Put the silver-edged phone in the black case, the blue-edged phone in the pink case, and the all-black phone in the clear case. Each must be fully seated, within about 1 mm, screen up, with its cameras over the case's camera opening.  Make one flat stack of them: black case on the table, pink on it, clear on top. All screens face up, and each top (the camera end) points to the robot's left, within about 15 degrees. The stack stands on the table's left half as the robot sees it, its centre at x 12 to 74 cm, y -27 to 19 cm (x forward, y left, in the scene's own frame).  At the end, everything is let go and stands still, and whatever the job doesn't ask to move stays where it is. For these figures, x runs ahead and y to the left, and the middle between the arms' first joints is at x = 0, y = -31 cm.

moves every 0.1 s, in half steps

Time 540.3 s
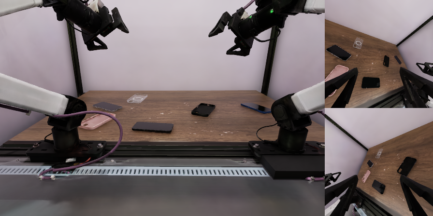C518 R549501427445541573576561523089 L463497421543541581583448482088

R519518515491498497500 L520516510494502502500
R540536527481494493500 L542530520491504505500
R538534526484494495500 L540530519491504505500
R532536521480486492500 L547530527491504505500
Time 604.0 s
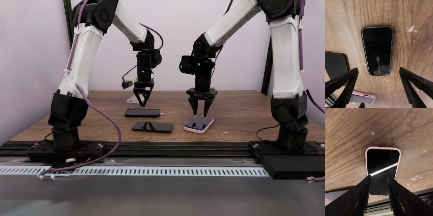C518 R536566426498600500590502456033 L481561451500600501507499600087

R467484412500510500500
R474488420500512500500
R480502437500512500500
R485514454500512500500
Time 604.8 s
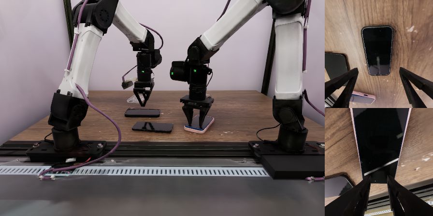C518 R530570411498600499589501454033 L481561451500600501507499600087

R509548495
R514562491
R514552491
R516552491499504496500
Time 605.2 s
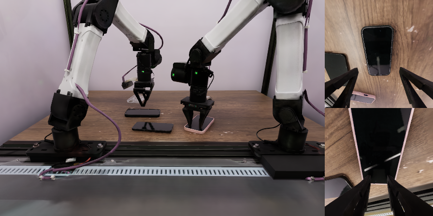C518 R530571411496600501589503454033 L481561451500600501507499600087

R516552491496504495500
R516550491496504495500
R511524494496504495500
R508496498496504495500
R516468518496504495530
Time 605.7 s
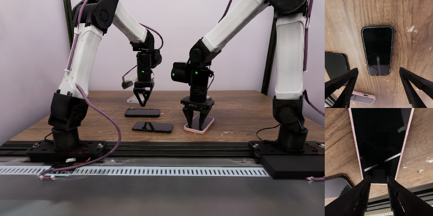C518 R530571411496600501589504454038 L481561451500600501507499600087

R526440540496504495530
R533432557496504495540
R537434562499502496527
R532456534497498497519
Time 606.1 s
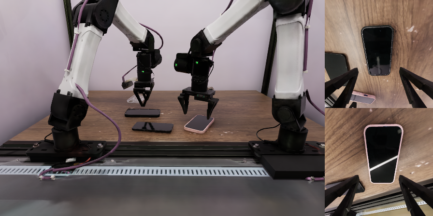C518 R532564419497600501587504451084 L481561451500600501507499600087

R524474509496496495505
R515482500
R505484503
R502484506
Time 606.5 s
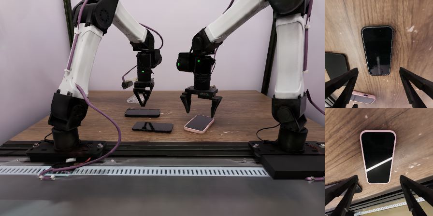C518 R535563420499600499587500452088 L481561451500600501507499600087

R500484506
R500484506
R501490504
R501492504
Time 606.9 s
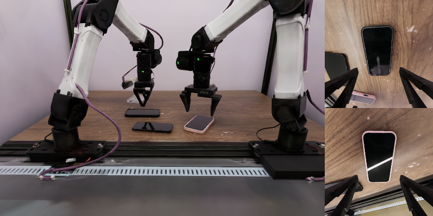C518 R535561420499600499588500452088 L481561451500600501507499600087

R501494502
R501494502
R499494503
R499496503
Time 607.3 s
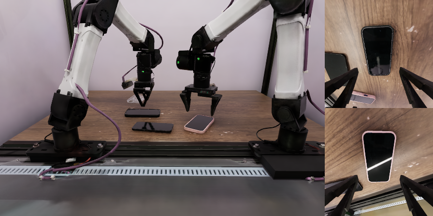C518 R535561420499600499588500452088 L481561451500600501507499600087

hold
hold
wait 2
R525494519 L509496495500510500500
R549486535 L520494489500520500500
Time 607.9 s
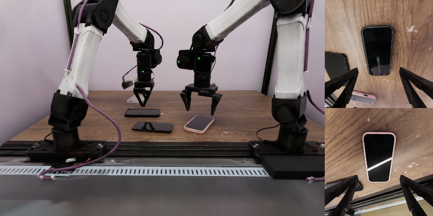C518 R536560421499600499587501452088 L481561451500600501508499600087

R546486533 L520494489500520500500
R555482533 L524490488498526501500
R554482531497494499500 L523490486498530501500
R565480538 L526488483496534501500
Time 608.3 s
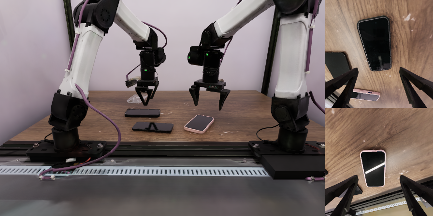C518 R545558428499600500586501449088 L485560451500600502520498598087

R554484531 L519496481497528503500
R553484529497494499500 L520496479495530504500
R553484529497494499500 L520498479495530504500
R565480538497494499500 L522494478495534504500
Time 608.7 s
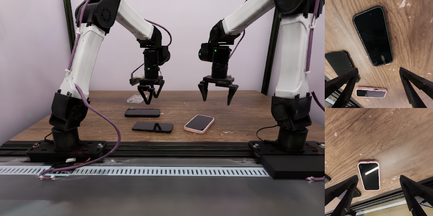C518 R553555433499600500586501448088 L489558449501600502532498595087

R555484533 L519498479495528504500
R554486531496494499500 L518502477493530504500
R556490530495492497500 L518502477493530504500
R565488538493494498500 L522500478493534504500
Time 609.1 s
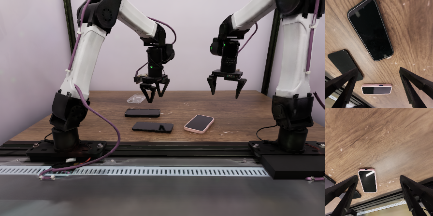C518 R564550441498600503585503447088 L493556447501600503546497589087

R554498531492494496500 L519504479493528504500
R553504529489494497500 L520504479493530504500
R555506528488492495500 L520506477493532504500
R564502536489494497500 L526504477493536504500
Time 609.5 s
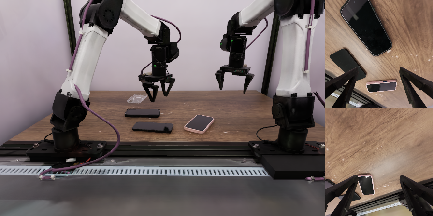C518 R574546448499600503584502446088 L497555445501600502558497581087

R551506528491496499500 L520506479493530504500
R545508523489494499500 L526504477493536504500
R541508523489492499500 L531504473491542505500
R529510518489492499500 L540502468493552504500
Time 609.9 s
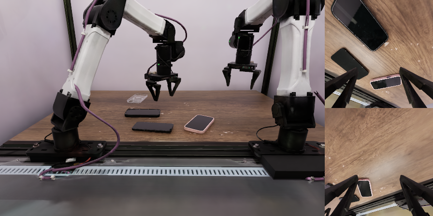C518 R582544454500600503584502446088 L503553443501600502571498570087

R520516510489494499500 L545504464493556504500
R503522495489494499500 L545506462492558507500
R494522494490494501500 L543508465492558507500
R493522498492496501500 L545510469492560507500
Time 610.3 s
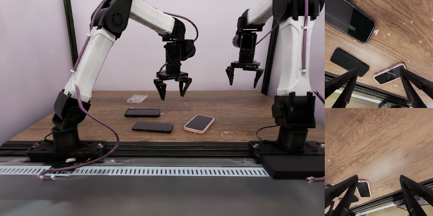C518 R585544454501600502584501446088 L511552439501600502588498548087

R493522498492496501500 L541512466492560507500
R493520498492498501500 L541514466494560506500
R494512500 L541514466494560506500
R494504500 L541516466494560506500
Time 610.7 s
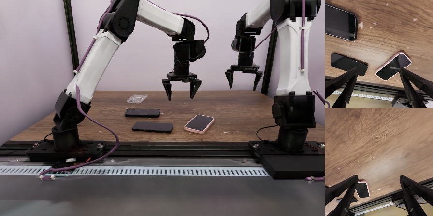C518 R585547454501600498585498447088 L519552435500600501598499522087

R494496502 L543518469494560508500
R496496501 L542520468494560508500
L540522468494560508500
L540520468496560508500
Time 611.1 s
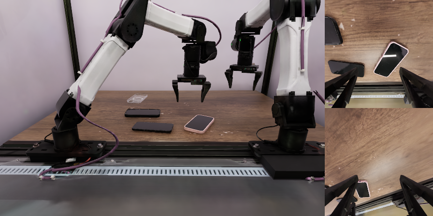C518 R584546454501600498585498448088 L527554431500600500600500494087

L535520472496556508500
L525518479496544508500
L517518482496538508500
L512516486496532508500
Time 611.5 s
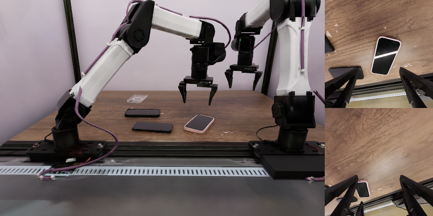C518 R584546454501600498585498448088 L533555428499600500596501472087

L512514486496530508500
L512514486498526507500
L508516487498522507500
L506518487498520507500
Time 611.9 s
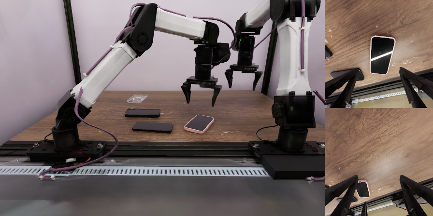C518 R584546454501600498585499448088 L536555427499600500592501461087

L507516489498520507500
L510516491498520507500
L506516492498516507500
L498516492498510507500
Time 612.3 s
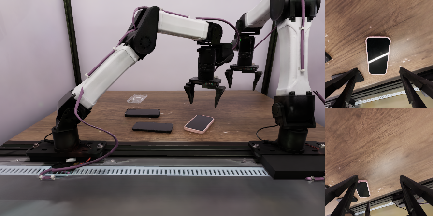C518 R584546454500600498585499448088 L538555426499600500589501454087

L492516494498506507500
L491514497498504507500
L491514499498502507500
L491514499498502507500
